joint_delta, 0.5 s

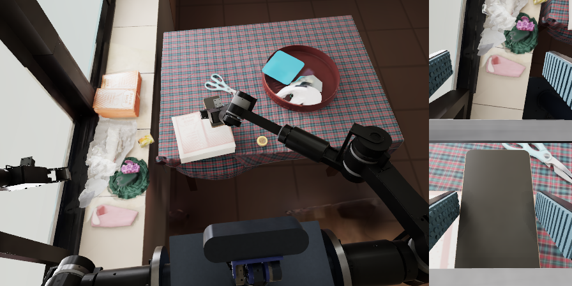R joints -11 106 -32 52 54 51, 671 11 114, 63 11 -77, 17 -99 0, 72. L joints 130 8 114 -100 -120 157, 305 498 410, 32 -1 -95, 8 -100 3, 84. Camera -24 59 1212, 44 -2 -90, -10 -99 -2

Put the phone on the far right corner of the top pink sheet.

R471519536482476500493
